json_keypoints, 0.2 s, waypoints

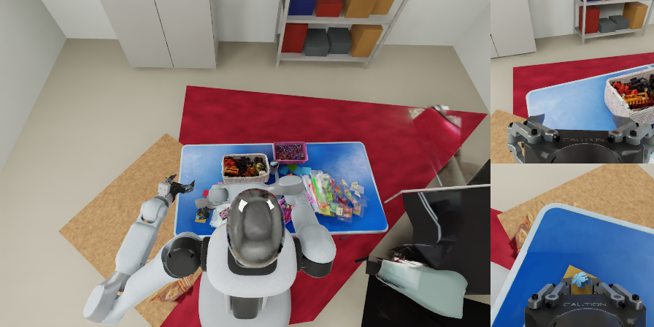R 277 270 19, -12 44 -89, 94 33 4, 25. L 417 316 242, 77 -24 -59, -30 -95 -1, 101. Camera -117 35 1432, 46 -2 -89, 0 -100 2
{"right": {"points": [291.0, 216.9, 125.3, 255.8, 262.4, 17.6, 298.2, 277.3, 19.5]}, "left": {"points": [324.1, 345.2, 313.0, 398.6, 258.8, 241.9, 434.9, 374.2, 242.7]}}

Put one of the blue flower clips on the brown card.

{"right": {"points": [291.0, 216.8, 124.4, 250.7, 260.5, 16.5, 303.2, 278.9, 18.7]}}
